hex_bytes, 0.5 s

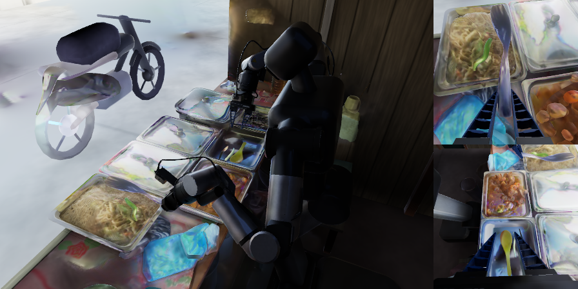R 90 707 1141, -23 82 -53, -92 0 40, 40. L -185 819 773, -57 74 35, 53 0 85, 26. Camera 926, 0 58 82, 100 0 0

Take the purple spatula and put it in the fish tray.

8008008008008008009819468A76567847EE889FFF
